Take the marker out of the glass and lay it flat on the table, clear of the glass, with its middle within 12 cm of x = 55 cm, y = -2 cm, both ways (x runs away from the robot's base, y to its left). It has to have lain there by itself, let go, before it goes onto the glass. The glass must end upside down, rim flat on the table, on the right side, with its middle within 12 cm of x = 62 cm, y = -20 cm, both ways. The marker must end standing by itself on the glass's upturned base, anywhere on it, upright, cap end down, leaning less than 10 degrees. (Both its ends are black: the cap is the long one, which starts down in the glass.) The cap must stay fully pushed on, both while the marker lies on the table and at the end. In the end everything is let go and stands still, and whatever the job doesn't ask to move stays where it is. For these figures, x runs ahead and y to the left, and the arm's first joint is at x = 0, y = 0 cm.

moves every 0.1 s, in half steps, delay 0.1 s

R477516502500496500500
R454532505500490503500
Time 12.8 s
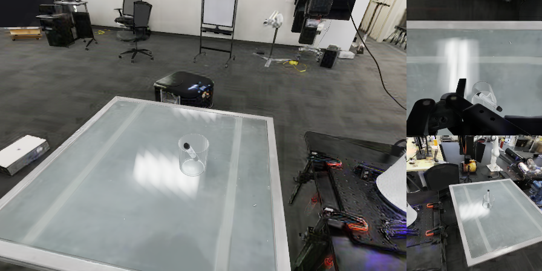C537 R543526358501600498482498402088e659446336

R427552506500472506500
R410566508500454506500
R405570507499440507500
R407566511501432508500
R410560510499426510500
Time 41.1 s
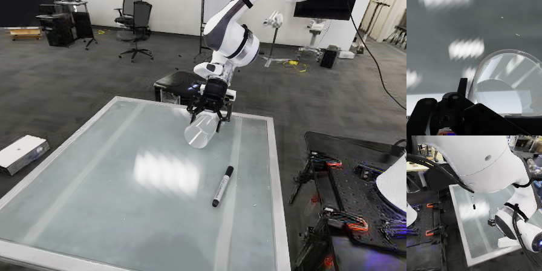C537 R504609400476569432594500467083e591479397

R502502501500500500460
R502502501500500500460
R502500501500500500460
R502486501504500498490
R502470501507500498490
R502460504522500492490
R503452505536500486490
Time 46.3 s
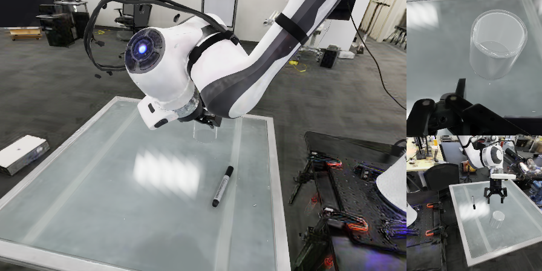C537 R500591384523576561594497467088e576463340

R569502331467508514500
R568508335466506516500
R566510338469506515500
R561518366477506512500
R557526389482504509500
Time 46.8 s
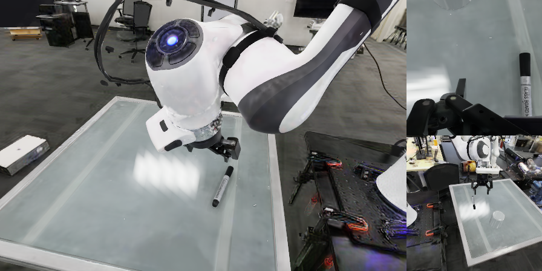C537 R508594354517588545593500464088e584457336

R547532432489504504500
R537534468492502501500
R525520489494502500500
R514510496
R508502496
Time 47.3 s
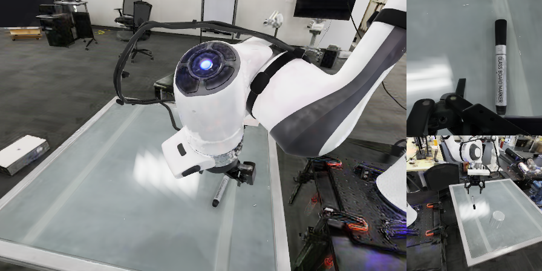C537 R515601343515590541593501464088e586456335

R507496498
R506496500
R506496500
R504496498
R505494497
R504494495
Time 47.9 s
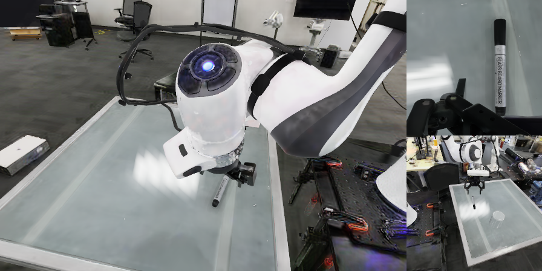C537 R515601344515590540593501463088e586456335

R504494495
R503496497
R503496497
hold
hold
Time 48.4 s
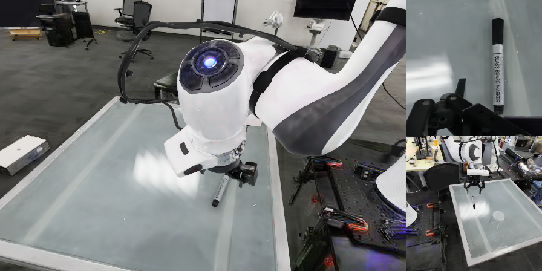C537 R515600343515591539593501463088e586455335

hold
hold
R502522510500500497460
R506542518501500498460
R506558524501500498460
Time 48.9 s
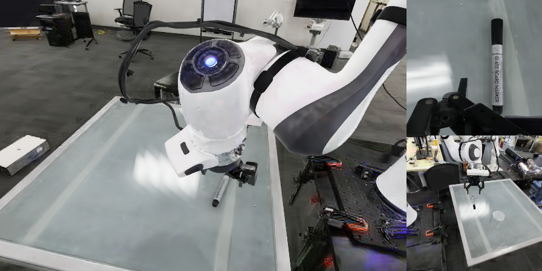C537 R516601343516591539593500463080e586455335

R505570528500500500465
R500566528502500501475
R495558527503498503485
R493544523504498501495
R492534519
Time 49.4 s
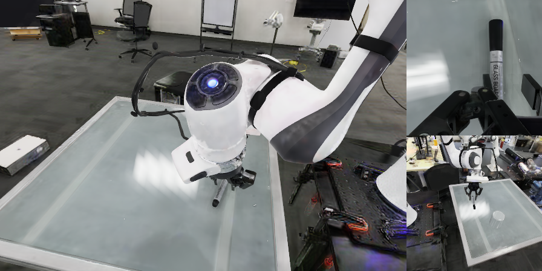C537 R519610347517591537593498463040e582458336

R490524512505500504500
R485518511505500504500
R485514511505500504500
R487512510505500504500
R487512510505500504500
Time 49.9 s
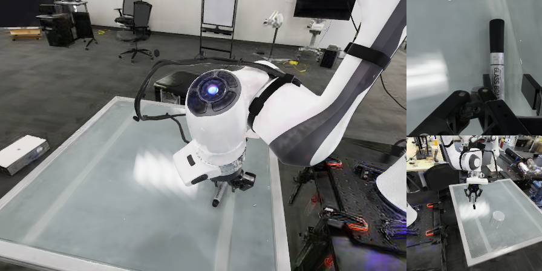C537 R519612347517591537593497463040e581460336

R487512510505500504500
R488512508506500502500
R490510505
R490506502
R493502499
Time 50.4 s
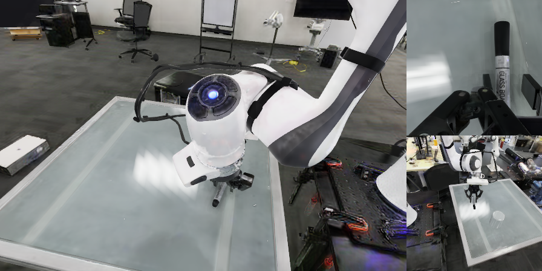C537 R518613349516591539593499463040e579460336

R496498499
R498496499
R501496498
R503496500
R504498501
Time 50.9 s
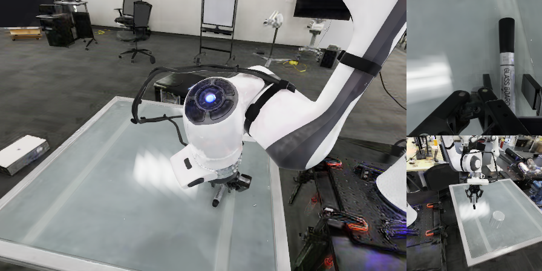C537 R517614348516591539593500463040e579461336

R504498501
R504498501
R504498501
R504498501
R504498501
R504498501
R504498501
R503498500
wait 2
R501498498500500500460
R501498498500500500460
R501498498500500500463
R501498498500500500474
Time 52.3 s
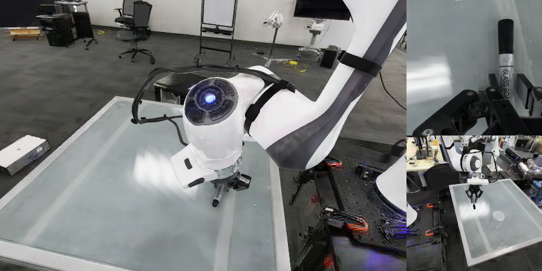C537 R517613349516590540593500463022e579461335

R501498498500500500483
R501498498499500502486
R501498498499500502486
R500498500499500502486
R500478500
R500460500
R499424502488504505490
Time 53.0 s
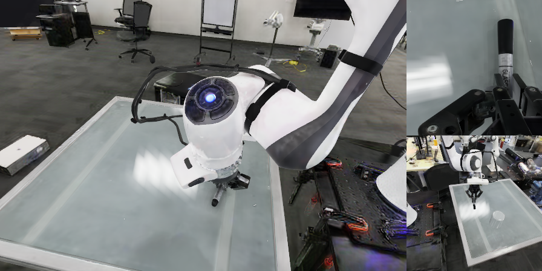C537 R517613349516590540593500463015e580460336

R499396502474508509490
R501376508457512516490
R499366520445516522490
R497372531439518529490
R495380540438518534490
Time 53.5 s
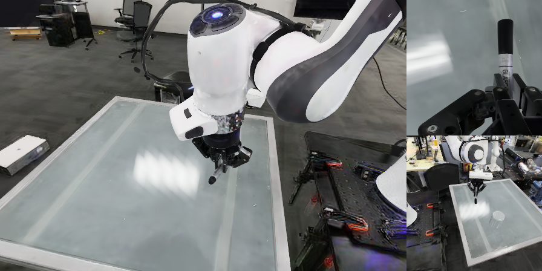C537 R515595349512597520589499455015e594451341

R491392550439518538490
R488402558441518542490
R482416571444518544490
R480426583447518547490
R478442594449520548490
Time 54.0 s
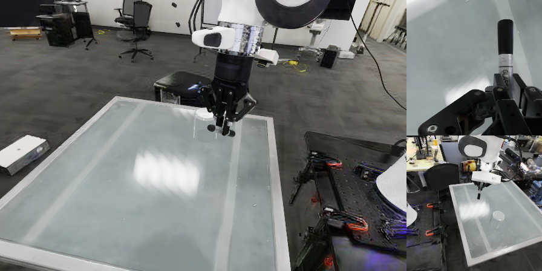C537 R513575358490597480582497442015e612444347

R481452599450520547490
R480464604450520547490
R478470607450520550490
R474476611453520552490
R472484617455520553490
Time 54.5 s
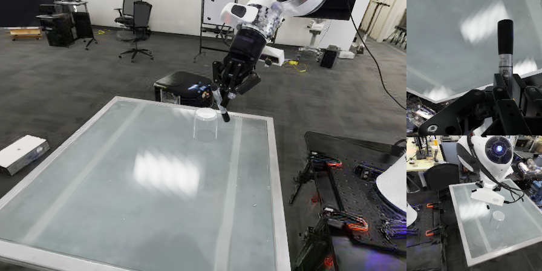C537 R512566373459578453573497432015e616443352

R468498628458520553490
R466508636460522553490
R459530638472518542490
R453546636481512531490
R455560606492506519490
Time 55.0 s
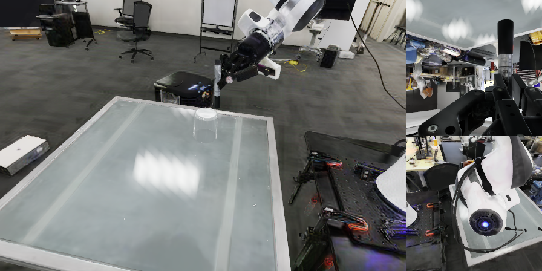C537 R510563392433546442564497423015e608448363

R460566576498502512490
R469554549502500507490
R477536536503500505490
R483520530503502505490
R485510530505502507490
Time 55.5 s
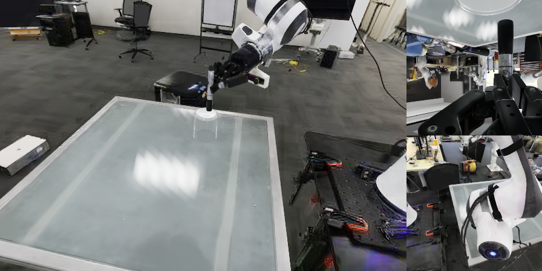C537 R506570400430541441563496423015e598455371

R488510527505502507490
R489510525503502505490
R492512522
R496512517
R497508510
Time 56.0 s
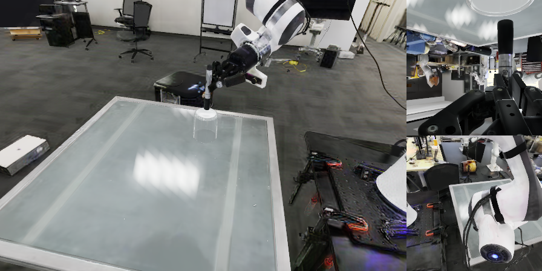C537 R505571403429541442563499422015e596456372

R497502503
hold
R500496497
R500496497
R503496497
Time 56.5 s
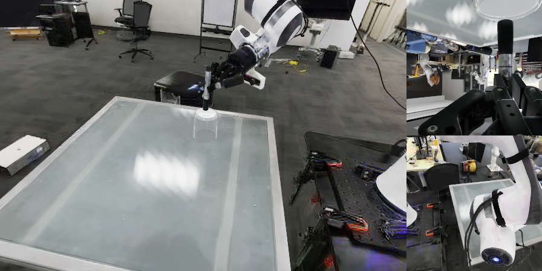C537 R504572404429540442563499422015e595457374

R503496497
R503496500
R503496500
R503496500
R503496500
R504496498
R504496498
R504498498
R504500498
R504500498
R503502497
R503500497
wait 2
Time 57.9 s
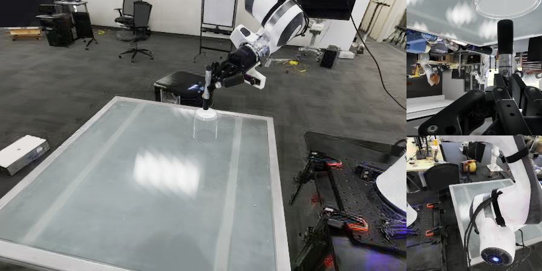C537 R504571404429540442563499422015e596457374

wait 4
R500510500
R500518500
R500524500
R499530502
R497532503
R496532505
R495526506
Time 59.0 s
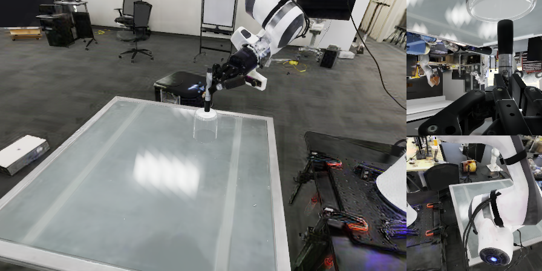C537 R505573403429540442562498422015e596457374

R492520506
R491516508
R491514508
R491514508
R491512508
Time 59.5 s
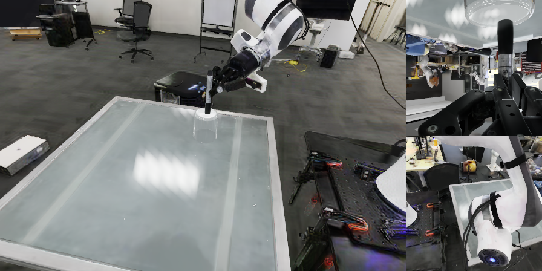C537 R506575403429540442563498422015e595458374

R492508506
R493504505
R497502503
hold
hold
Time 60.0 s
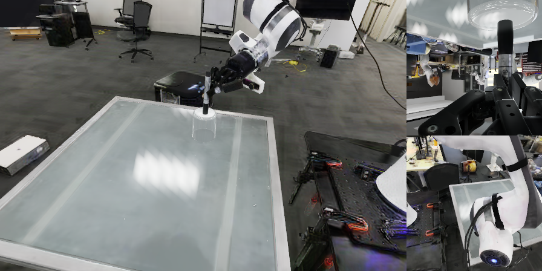C537 R504575403429540442563499422015e594459375

hold
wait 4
R503502500501500498540
R501502498501500498540
R503502497501500498540
R501498496500500500535
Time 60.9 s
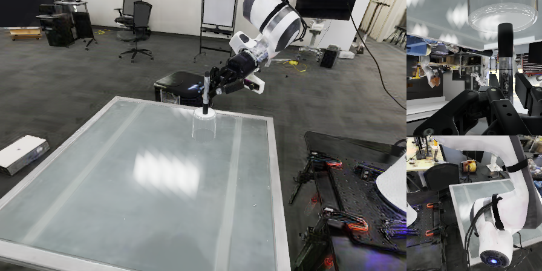C537 R504576404429541443562499422030e593459375

R501494496500500500525
R500492497502500501516
R512488505502500501507
R524484515
R547474534
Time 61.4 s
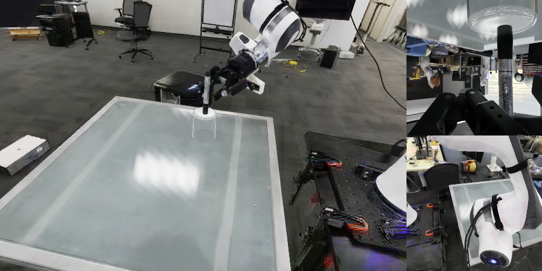C537 R505577404429541443562499422060e594459375

R570462551
R581450556
R581440553
R566442537
R550450521
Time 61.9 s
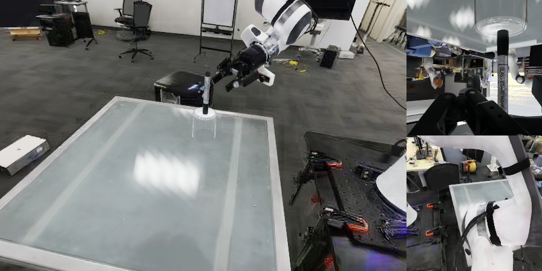C537 R515572414428542445561501421060e598457377

R530464505494496500500
R519474493493496499500
R512482489493496499500
R510484488494498498500
R511484491494498498500
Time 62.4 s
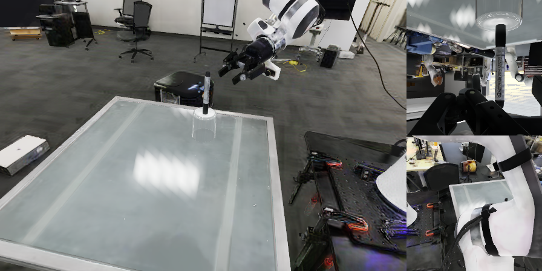C537 R519569417428542445562502421060e601456377

R511484491494498498500
R509486492
R507488495
R504494495
R501498496
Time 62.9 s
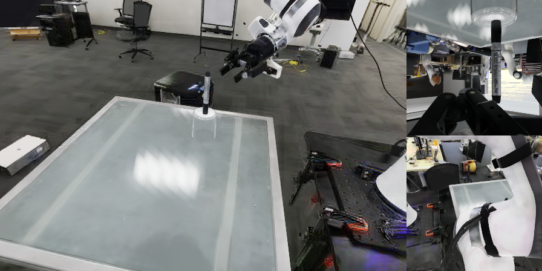C537 R520567416429541443562500422060e602455377

R501502496
hold
hold
hold
hold
hold
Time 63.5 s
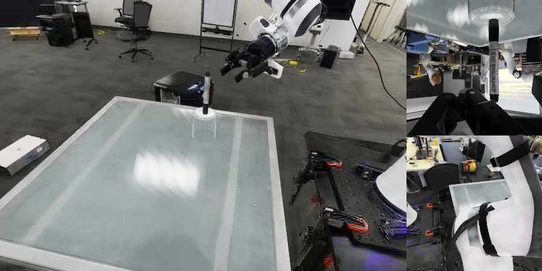C537 R520567416429541443562499422060e602455376

hold
hold
hold
hold
hold
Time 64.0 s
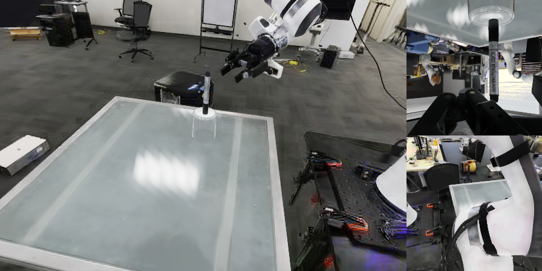C537 R520567416429541443562499422060e602455376

hold
hold
hold
hold
hold
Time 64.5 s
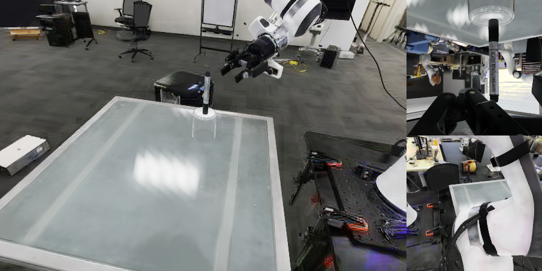C537 R520567416429541443562499422060e602455376

hold
hold
hold
hold
hold
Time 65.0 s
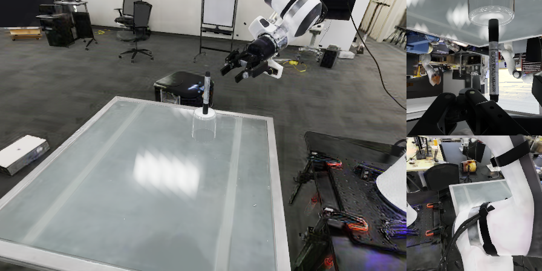C537 R520567416429541443562499422060e602455376

done
